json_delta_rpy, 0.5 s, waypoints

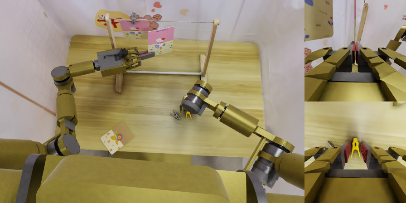R 368 -159 23, 1 1 -100, 14 -99 -1, 25. L 511 35 303, 34 -94 -6, -91 -35 21, 1. Camera 66 -11 1170, 28 2 -96, 9 -100 0

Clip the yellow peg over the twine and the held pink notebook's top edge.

{"right": {"position": {"x": -4.8, "y": -1.6, "z": 1.5}, "rotation": {"roll": 1.3, "pitch": -8.1, "yaw": -0.3}, "grip": 0.43}, "left": {"position": {"x": 0.2, "y": 0.1, "z": 0.2}, "grip": 0.00}}
